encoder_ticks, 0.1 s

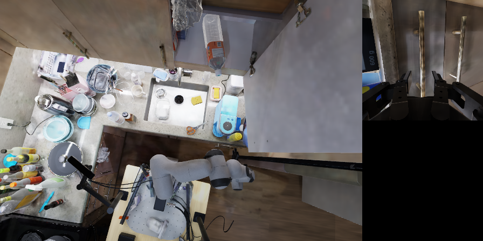R joints -64 68 -18 -96 98 105 -112, 267 -529 -54, 87 7 -48, -48 -1 -87, 34. Camera 162 -82 1532, 17 4 -99, 21 -98 0
1316,2820,1841,952,3166,3248,771,34

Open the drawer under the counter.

1295,2856,1855,991,3182,3230,752,34
